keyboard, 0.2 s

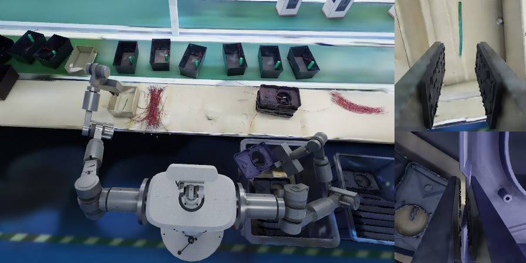R 453 1232 406, -35 93 -4, -47 -14 87, 3. L -512 1145 869, 5 97 24, 98 0 -21, 21. Camera 1324, 1 89 46, 100 -1 0

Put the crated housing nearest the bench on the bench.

R> a12 r7 i1 q2 x3
